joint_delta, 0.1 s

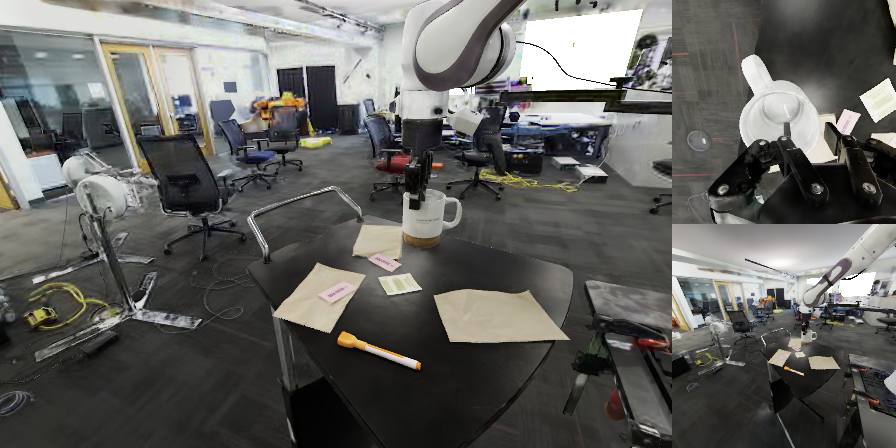R joints -7 12 -12 -122 3 135 -21, 541 -179 112, -1 -1 -100, 1 100 -1, 44. Camera 416 450 349, 41 -81 -41, -90 -43 -5

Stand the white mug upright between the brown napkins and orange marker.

R502502501483502520504501
